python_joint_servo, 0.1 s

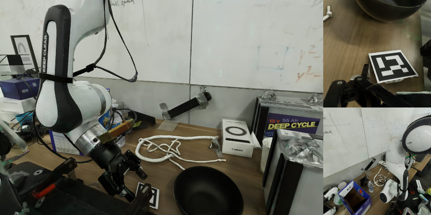R joints 12 38 9 -146 -79 126 -5, 285 -28 42, 4 -75 -66, -97 -19 16, 84. Camera 1 -245 416, 84 42 -34, 44 -90 -3
arm.servo_j([0.202, 0.655, 0.152, -2.553, -1.380, 2.205, -0.083])
arm.gripper.move(0.084)

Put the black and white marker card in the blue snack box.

arm.servo_j([0.201, 0.693, 0.126, -2.541, -1.454, 2.235, -0.013])
